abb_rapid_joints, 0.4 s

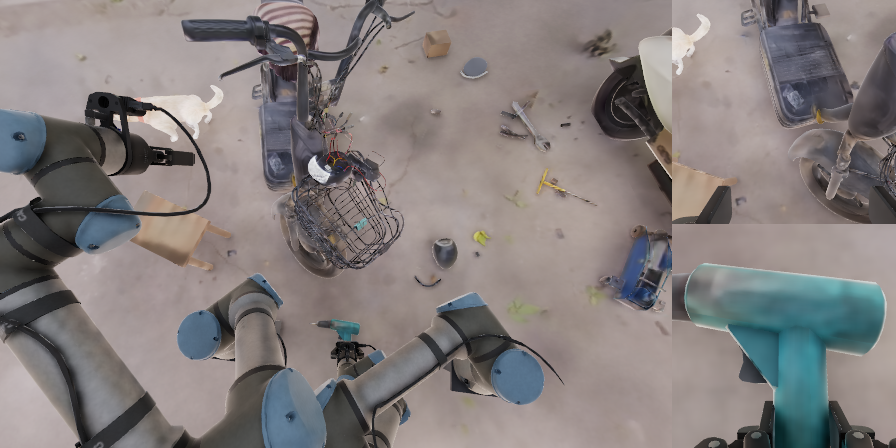R joints 37 -171 -120 11 72 123, -24 13 81, 37 4 -93, 10 -100 0, 36. L joints -46 -53 -109 -86 71 41, 373 430 909, 49 -1 -87, -2 -100 0, 88. Camera 72 9 1457, 31 8 -95, 11 -99 -5
T_ROB_R: MoveAbsJ [37.0,-171.4,-120.0,11.5,72.2,122.6], vmax, fine, tool0;
T_ROB_R: g_MoveTo 36.4;
T_ROB_L: MoveAbsJ [-46.4,-53.3,-109.2,-86.4,71.3,40.9], vmax, fine, tool0;
T_ROB_L: g_MoveTo 87.6;

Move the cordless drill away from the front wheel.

T_ROB_R: MoveAbsJ [40.8,-173.2,-122.2,13.7,72.8,127.0], vmax, fine, tool0;
T_ROB_R: g_MoveTo 0.2;
